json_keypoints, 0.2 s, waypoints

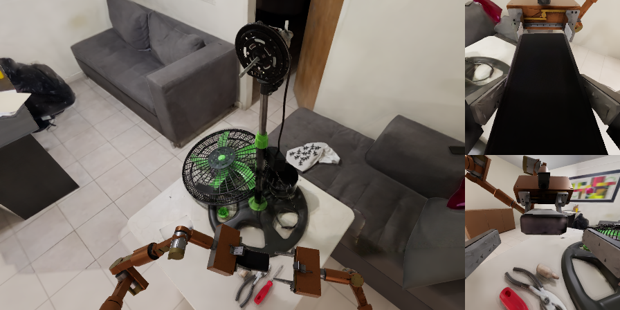R 575 -89 205, 8 100 2, 100 -8 1, 84. L 588 18 214, -8 -81 -58, -100 9 1, 64. Base. Head 0 60. Camera 297 35 1187, 63 7 -78, 9 -100 -2
{"right": {"points": [565.7, -208.8, 202.9, 523.7, -85.0, 204.8, 626.9, -93.4, 206.1]}, "left": {"points": [597.0, 115.7, 283.4, 545.7, 21.8, 214.5, 629.6, 14.2, 213.9]}, "base": [0.0, 0.0, 0.000], "head": [0.000, 1.050]}

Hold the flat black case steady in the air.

{"right": {"points": [565.9, -209.2, 202.4, 523.7, -85.5, 204.2, 627.0, -93.7, 205.3]}, "left": {"points": [597.1, 115.7, 283.3, 551.1, 21.4, 214.4, 624.1, 14.7, 214.0]}}
